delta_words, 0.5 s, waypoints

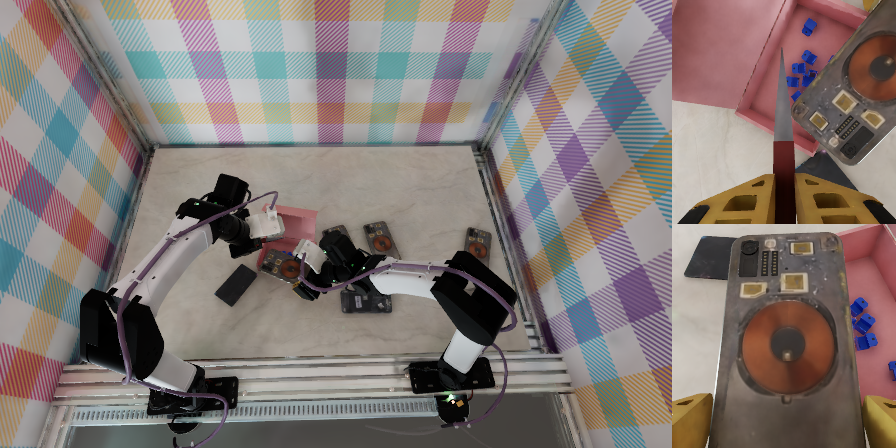R -62 889 383, -71 67 22, 38 9 92, 72. L -180 807 437, 25 93 29, 31 20 -93, 9. Camera 965, 2 86 52, 100 -2 0

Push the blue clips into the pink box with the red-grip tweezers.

R right 0 ccw 1 close 18 L left 32 up 7 near 29 tipaway 4 ccw 21 tipright 17 close 9
